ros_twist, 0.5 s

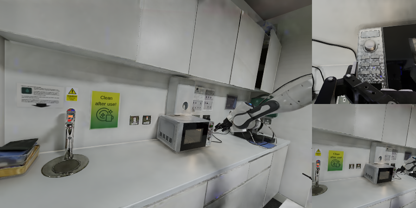R 587 -107 194, 63 -12 -77, 19 98 0, 87. Camera -23 909 462, 86 -51 -9, -50 -86 11

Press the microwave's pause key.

finished: true
